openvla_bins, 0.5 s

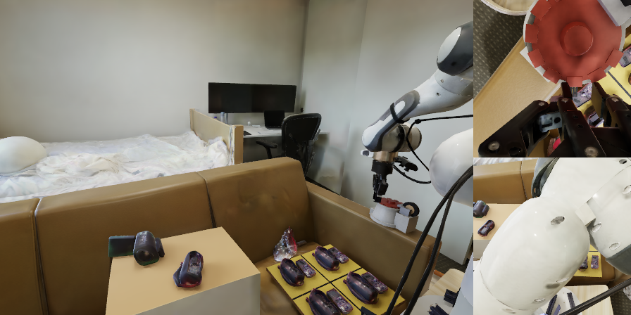R 594 172 970, -1 97 24, -33 22 -92, 25. Camera 776, 0 -96 -28

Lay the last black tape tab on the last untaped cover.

128 129 129 128 129 129 73
